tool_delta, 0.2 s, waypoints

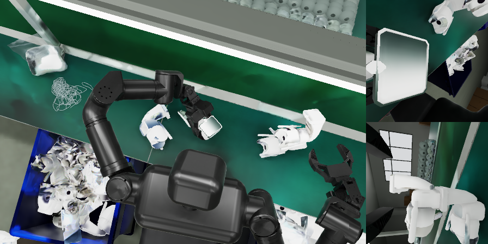R 527 1152 198, -16 32 93, -98 4 -18, 94. L 105 1317 270, 43 64 -63, -76 -12 -64, 56. Camera 1422, 0 97 24, 100 0 0

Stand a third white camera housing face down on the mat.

R501500501501499501500 L490495518499500502459
